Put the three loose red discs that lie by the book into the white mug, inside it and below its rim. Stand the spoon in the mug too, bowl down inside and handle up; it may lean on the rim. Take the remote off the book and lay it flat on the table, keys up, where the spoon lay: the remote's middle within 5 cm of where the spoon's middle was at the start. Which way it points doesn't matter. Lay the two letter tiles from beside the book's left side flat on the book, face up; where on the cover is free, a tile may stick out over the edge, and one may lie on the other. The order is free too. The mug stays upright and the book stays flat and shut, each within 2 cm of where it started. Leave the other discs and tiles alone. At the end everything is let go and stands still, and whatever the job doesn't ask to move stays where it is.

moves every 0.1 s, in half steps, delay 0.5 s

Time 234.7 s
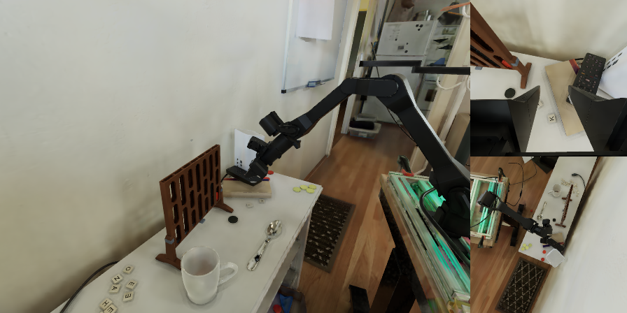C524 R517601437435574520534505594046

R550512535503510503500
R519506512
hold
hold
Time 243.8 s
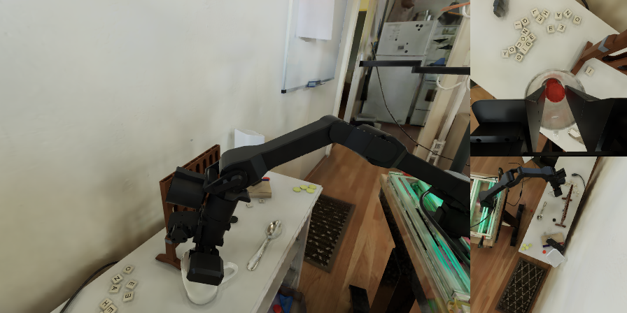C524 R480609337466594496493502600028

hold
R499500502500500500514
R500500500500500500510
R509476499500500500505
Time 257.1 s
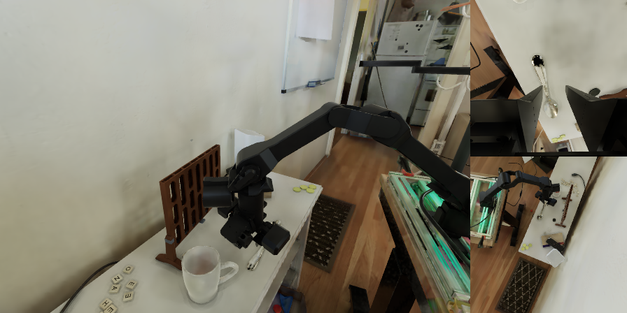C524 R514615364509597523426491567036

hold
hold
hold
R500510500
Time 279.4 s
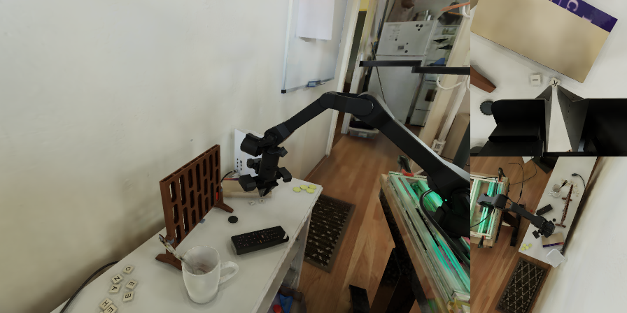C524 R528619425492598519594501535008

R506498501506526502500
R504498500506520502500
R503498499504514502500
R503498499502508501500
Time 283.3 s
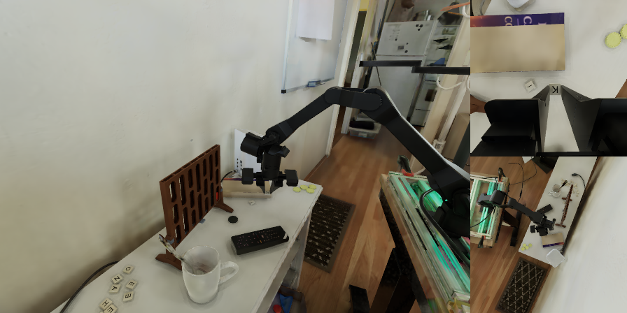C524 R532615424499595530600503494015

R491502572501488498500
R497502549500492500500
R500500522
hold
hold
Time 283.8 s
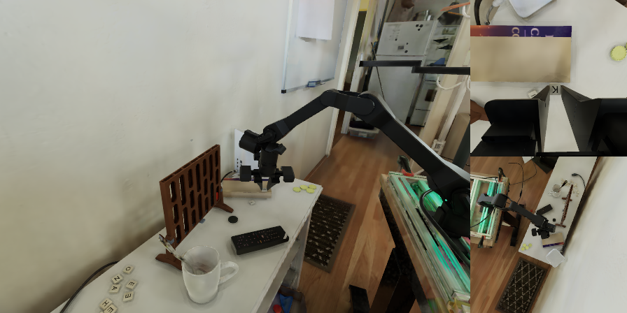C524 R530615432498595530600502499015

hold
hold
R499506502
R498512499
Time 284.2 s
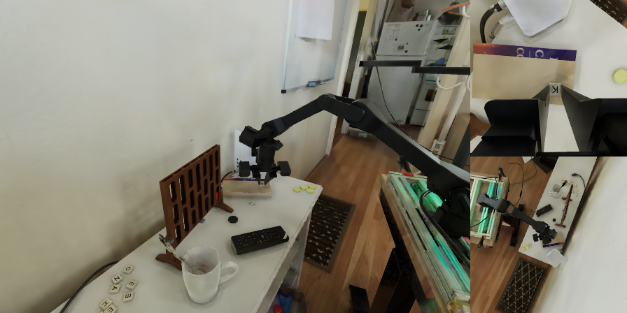C524 R529615440497595529600502504015

R500514500
R500514500
R502508501500500500518
R500504500500500500518
R500500500500500500511
hold
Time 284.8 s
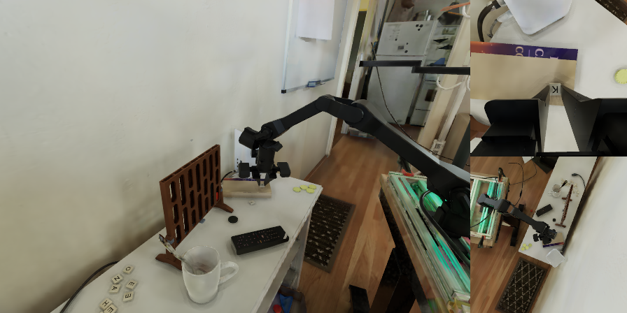C524 R529617440497596529600502504015

hold
hold
hold
R501486498
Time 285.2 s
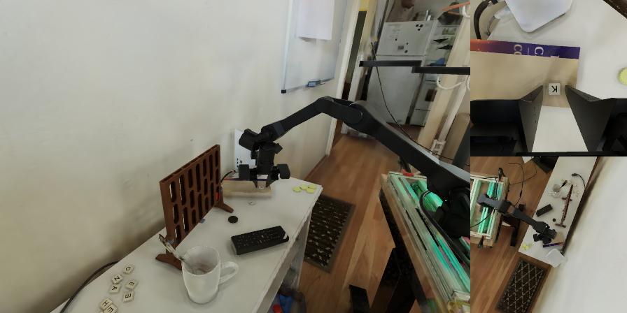C524 R529618440497596529600502504033

R502470496
R517460486
R531458474
R522478479
R508492492
hold
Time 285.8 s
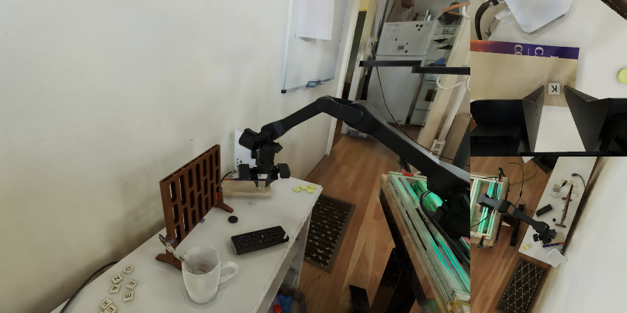C524 R529617440497596529600502504031

hold
R492506492503492499500
R473518476506476501500
R455532453510456502500
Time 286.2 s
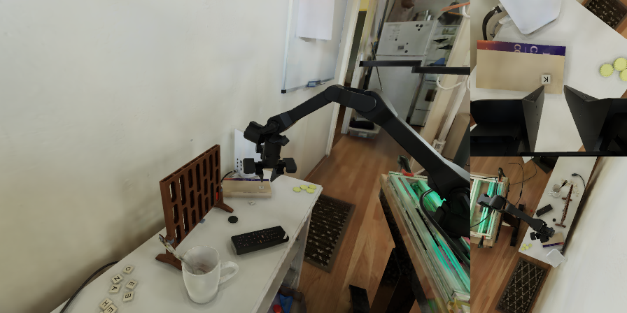C524 R533610436497596529600502504031

R449538437512446503500
R453534437510448502500
R471522455508466501500
R489508480504486502500
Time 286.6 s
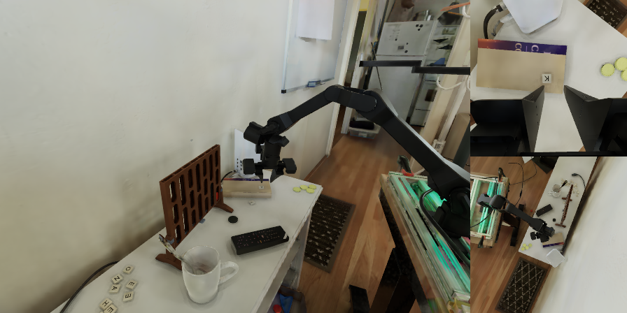C524 R532611435495595530600502508031

hold
hold
hold
hold
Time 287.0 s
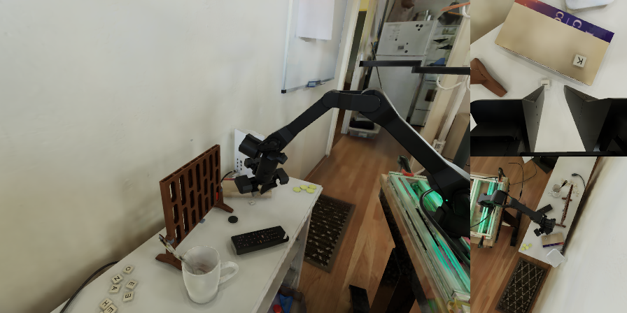C524 R523618423483593533591502541031

hold
R491508505500502500500
R485516509500504500500
R488516508
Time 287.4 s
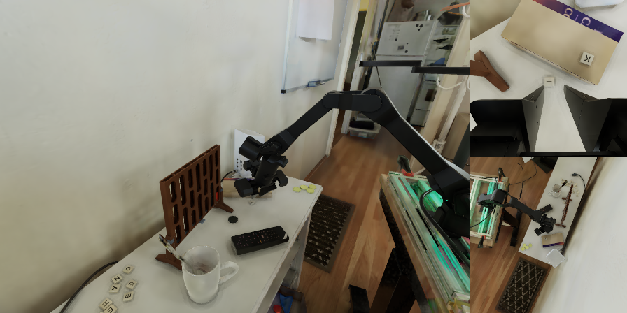C524 R522618422481592533590502544031

R491518507500506500500
R490522509500508500500
R491526505
R495524502
R498516499501500498479
R500506500501500498479
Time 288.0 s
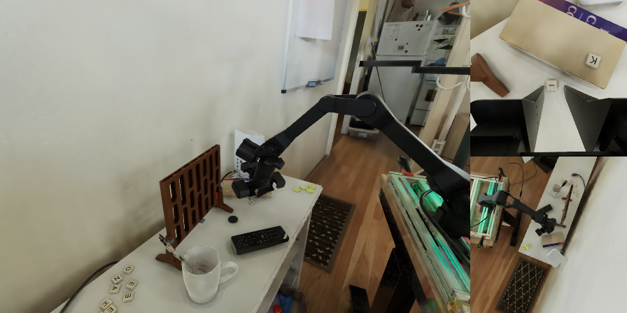C524 R520621424482592534591503542031

R500502500500500500491
hold
R503478503
R506454507
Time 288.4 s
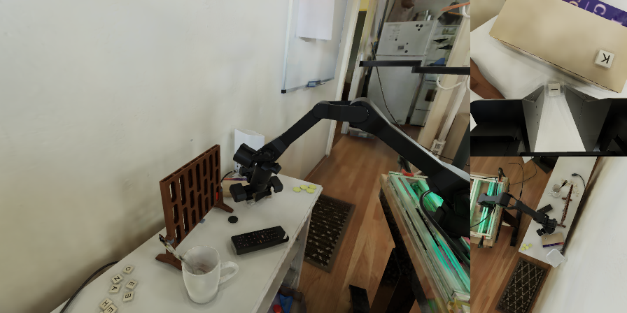C524 R519625424483592534592502539025

R511428524500498500505
R518414545
R513446531
R504482510
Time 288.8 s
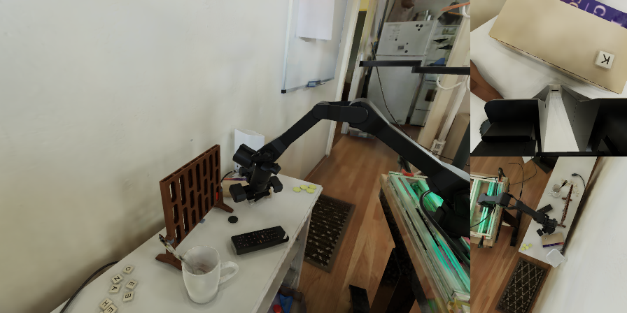C524 R519625425483592535592502539015

R499502497
hold
hold
hold
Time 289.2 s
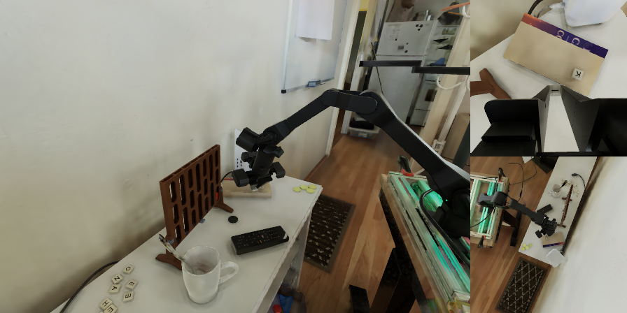C524 R521612430483592534592502540015

hold
hold
hold
R498506510
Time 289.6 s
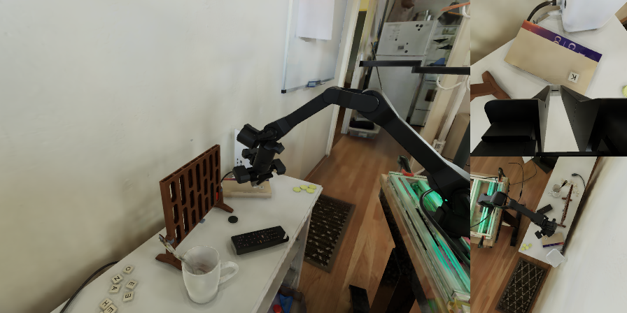C524 R521611431483592534592502540015

R494512519500498500500
R491512527
R491512527
R492512525500496500500
R492514523
R496514516
R498514506
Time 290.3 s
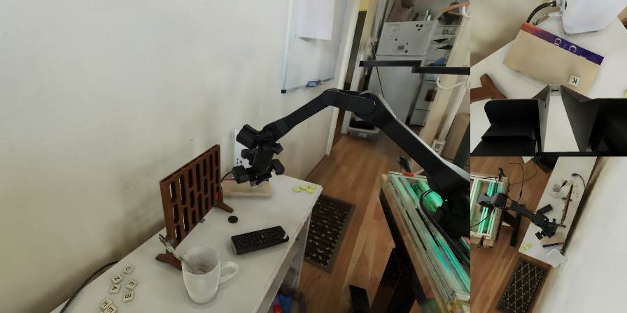C524 R520612433483592534592502540015

R498514499
R498514499
R500510500500500500518
R500504500500500500518
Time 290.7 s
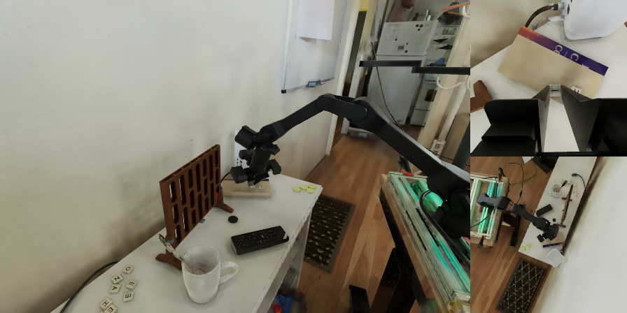C524 R519615438482592534591502542015

R503474497500500500540
R507448494500500500540
R526426479500500500540
R544418464502500501519
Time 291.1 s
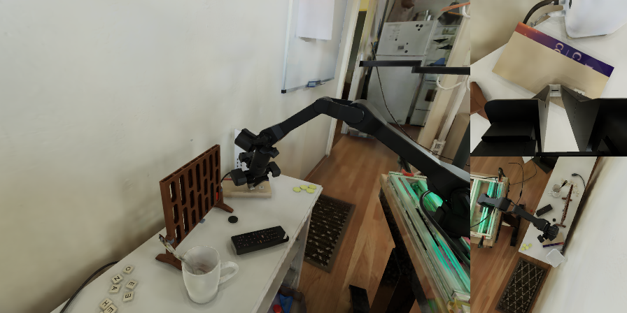C524 R519618438482593533591502542018

R555422454
R557424453
R534454471
R513484490
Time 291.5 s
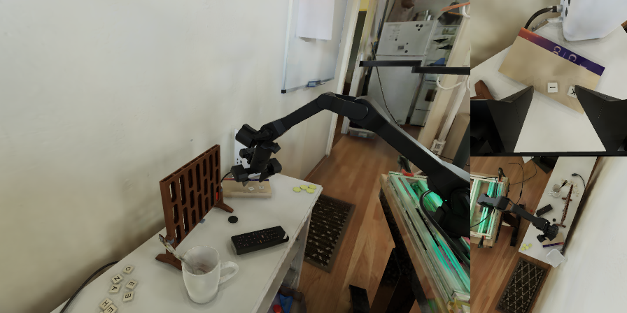C524 R520612437482593533591502542075

hold
hold
hold
hold
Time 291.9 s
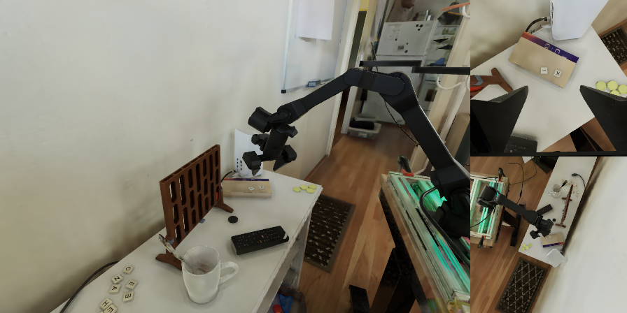C524 R530596429482592534591502542085

hold
hold
hold
hold
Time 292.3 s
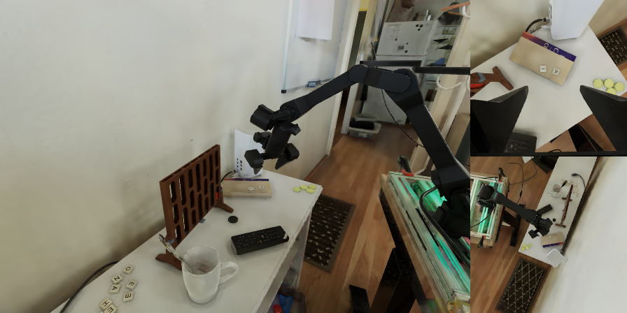C524 R530595428482592534591502542085

hold
hold
hold
hold
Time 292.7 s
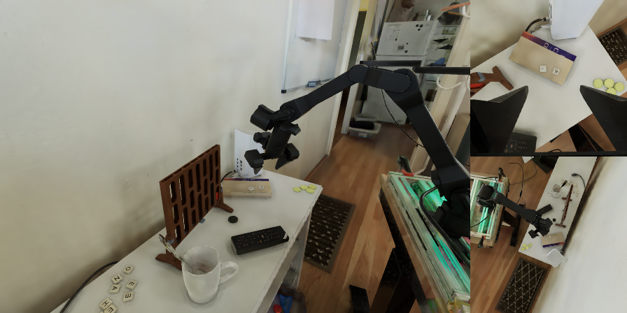C524 R530595428482592534591502542085

hold
hold
hold
hold
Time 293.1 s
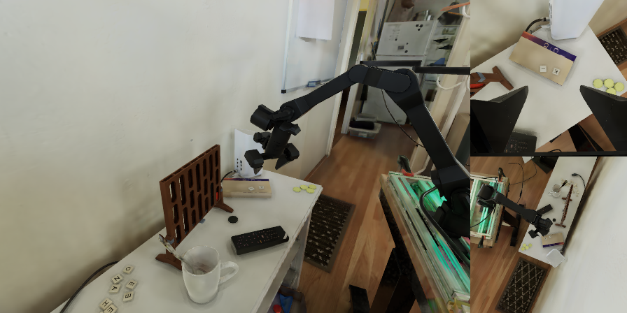C524 R530595428482592534591502542085

done
